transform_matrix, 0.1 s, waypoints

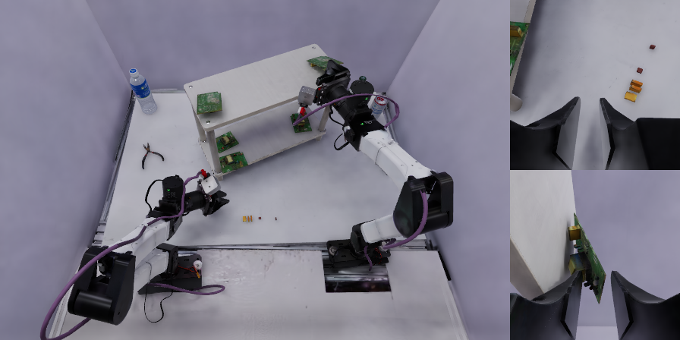R 461 -230 367, 94 34 1, -2 0 100, 30. L 194 116 91, 33 -89 -30, -94 -35 1, 19. Camera -204 70 941, 50 -7 -86, -10 -99 1
right matrix: -0.341 -0.017 0.940 0.461 0.940 0.004 0.341 -0.230 -0.009 1.000 0.014 0.367; gripper: 0.030
left matrix: 0.118 -0.936 0.333 0.194 -0.276 -0.353 -0.894 0.116 0.954 0.014 -0.300 0.091; gripper: 0.019

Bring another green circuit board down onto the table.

right matrix: -0.342 0.026 0.939 0.403 0.940 0.005 0.342 -0.241 0.004 1.000 -0.026 0.339
left matrix: 0.120 -0.932 0.342 0.195 -0.277 -0.363 -0.890 0.116 0.953 0.012 -0.302 0.091
